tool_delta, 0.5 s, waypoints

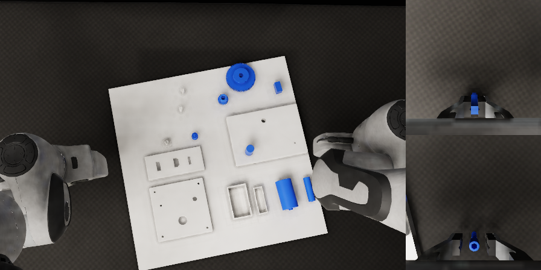R 316 1096 200, 0 100 -1, 100 0 -6, 32. L -284 1101 150, 0 100 0, 98 0 19, 9. Camera 1121, 0 98 21, 100 0 0

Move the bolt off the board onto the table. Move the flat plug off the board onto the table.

R519459424500500493499 L500500500500500500498
